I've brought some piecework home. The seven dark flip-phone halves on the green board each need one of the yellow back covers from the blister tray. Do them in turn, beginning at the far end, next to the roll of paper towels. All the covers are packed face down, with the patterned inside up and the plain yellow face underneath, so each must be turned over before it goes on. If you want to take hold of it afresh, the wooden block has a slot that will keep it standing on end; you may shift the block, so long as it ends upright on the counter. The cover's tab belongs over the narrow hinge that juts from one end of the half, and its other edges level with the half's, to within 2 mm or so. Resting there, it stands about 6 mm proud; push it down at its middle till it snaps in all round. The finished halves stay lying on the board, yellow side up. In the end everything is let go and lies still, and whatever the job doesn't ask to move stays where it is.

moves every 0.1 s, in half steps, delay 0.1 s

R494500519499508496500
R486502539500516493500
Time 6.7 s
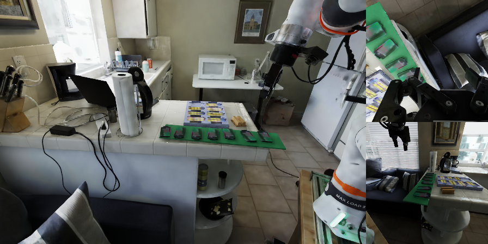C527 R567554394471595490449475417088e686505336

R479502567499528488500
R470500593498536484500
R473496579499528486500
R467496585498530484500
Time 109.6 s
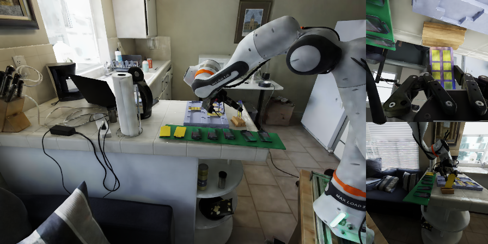C527 R577596474583556503487514598048e595513391

R499530498
R499524498
R500528497
R500532497
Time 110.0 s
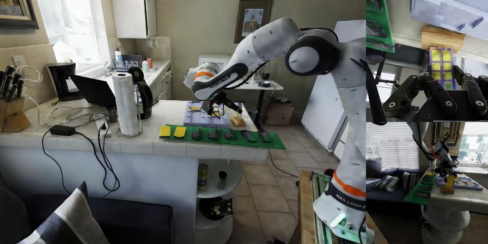C527 R577598474583555504486514598048e594513392

R502534496500504503490
R503530493507504503490
R504534492512504503490
R505532489518502504490
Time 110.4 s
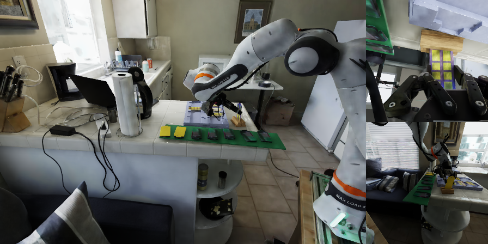C527 R577600474583556505487511598048e594513392

R504522485523502505490
R503516488516500506490
R505514489510500507490
R504512492503500508490
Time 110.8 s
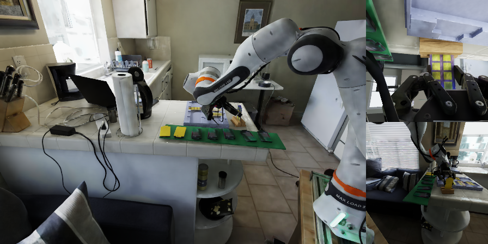C527 R577602473583554510488501599048e594512390

R504512495500500507490
R504512495
R504512495
R504512495
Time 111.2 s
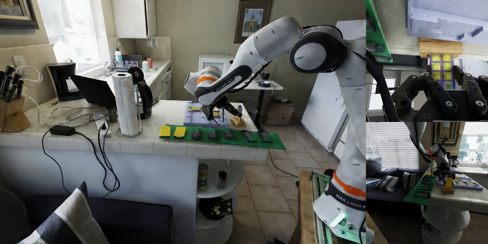C527 R577602473582555511487500599048e595511389

R504512495
R503512493
R503512493
R500506497498500501490
R500500500
R500500500500500500515
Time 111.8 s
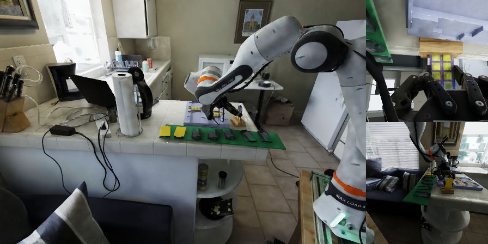C527 R577602473582556511487500599048e595511389

R500500500500500500515
R500500500500500500515
R502498499500500500508
R503496500
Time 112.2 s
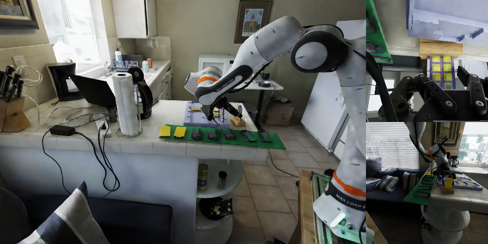C527 R577602472582556511486500599063e595511389

R503496500
R501496502
hold
hold
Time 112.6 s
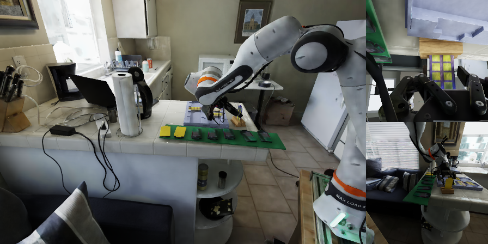C527 R577602473582556512486499599063e595511389

hold
hold
R496496498497500510523
R493494497497500520523
R492488496495500533519
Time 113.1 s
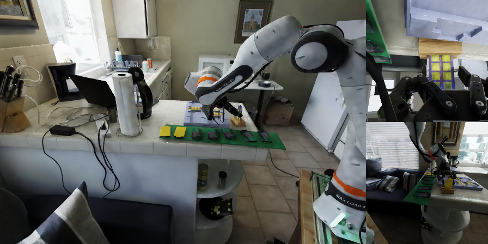C527 R577602473582556512486499599066e595511389

R494482492493500545510
R500478490489500553500
R505476489488500555500
R508478487486498557500
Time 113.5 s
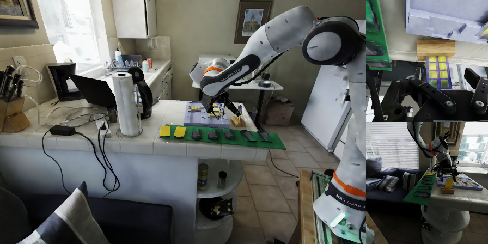C527 R574601474571570511487497599085e602505387

R508482487488498555500
R508486484488498555500
R510488483490498554500
R511490485490496554500
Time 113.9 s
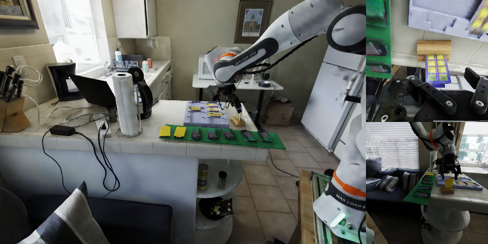C527 R574597474545589507489498599085e616497383

R511490485490496554500
R514492485490496554500
R514492485491496556500
R515496487492496555500
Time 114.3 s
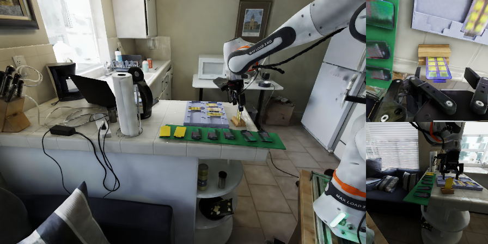C527 R575596474519598503489499599085e627493379

R513498488492496555500
R513500488492496555500
R512500489494496553500
R512504489494496553500
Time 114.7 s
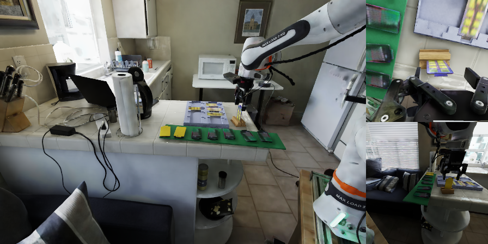C527 R576596474491600499489500599085e636491375

R509504489494496553500
R507508490494498553500
R507508493496498552500
R504510495496498552500
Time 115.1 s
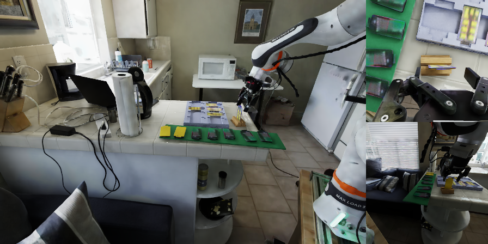C527 R578597473463593495489501599085e641490374

R502510496497496551500
R498512497497496551500
R496516495495496551500
R493518497495496551500
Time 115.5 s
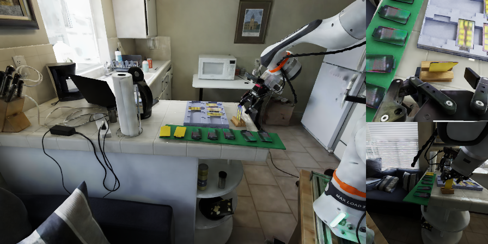C527 R578598472439579494490500599085e643490375

R491520501493496549500
R494516505496496535500
R490516507496496532481
R485514506497496534481
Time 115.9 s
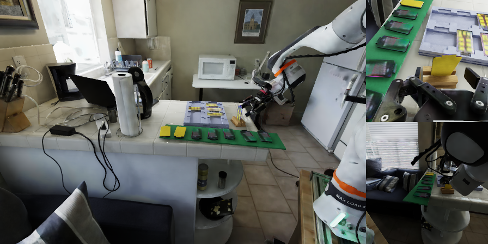C527 R577601471422562492490501599084e640491380

R486512508496496532485
R490514510497496530495
R491514511497496530500
R491508514498496521500
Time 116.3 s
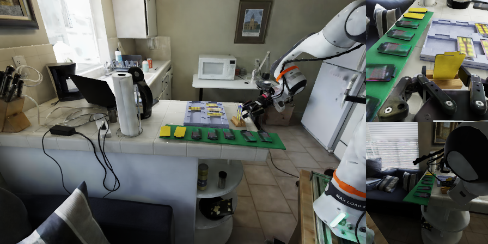C527 R576602470413548491490501599066e636493385

R493506515499496513500
R493502515502496506500
R494496512501496504500
R494494512
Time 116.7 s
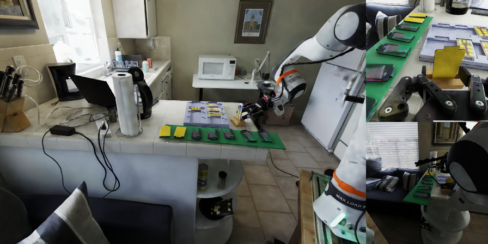C527 R575604471410543490490501599066e633495389

R495496511
R497500510
R497504507
R497504502
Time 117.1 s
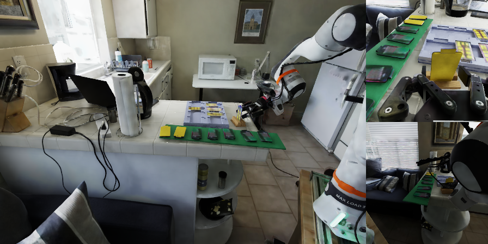C527 R575603472410542489489501599066e632495389

hold
hold
hold
hold
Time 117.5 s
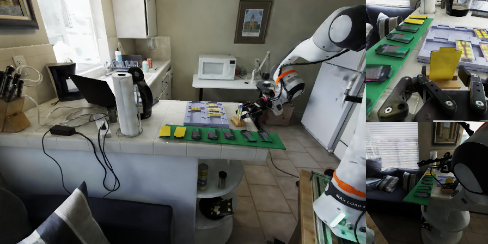C527 R574604472410542489488501599066e631496391

hold
hold
hold
hold
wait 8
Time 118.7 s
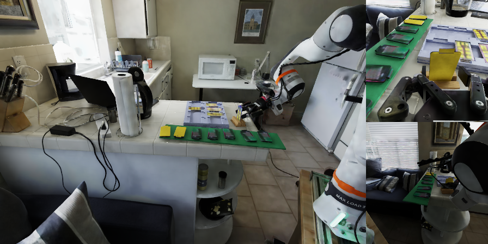C527 R574603472410542489488500599066e632496390

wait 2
R503504498500500503494
R504506499499498508494
R503506500499498508460
R502508503499498506460
